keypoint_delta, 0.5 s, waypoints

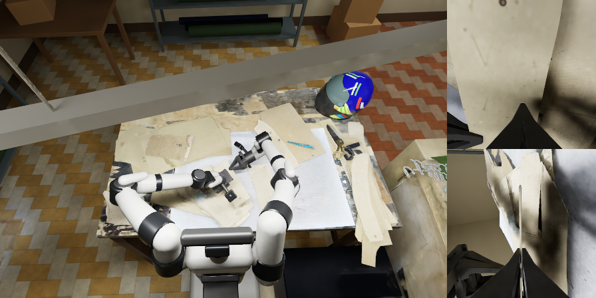R 16 1126 611, -85 39 -35, 36 92 16, 1. L -8 1123 518, 30 93 18, -79 36 -50, 0. Camera 1204, -2 84 54, 100 2 0

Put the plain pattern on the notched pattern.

R642510475490511555488502550 L500500500
